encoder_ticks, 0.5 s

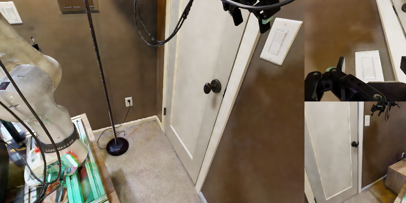R joints -21 -18 -5 -123 4 139 -10, 538 -254 1199, 53 -17 -83, 30 95 0, 89. Camera 98 -499 1285, 40 70 -59, 86 -51 -1
1810,1841,1990,647,2096,3633,1936,89

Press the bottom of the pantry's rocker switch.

1810,1845,1991,652,2095,3632,1939,89
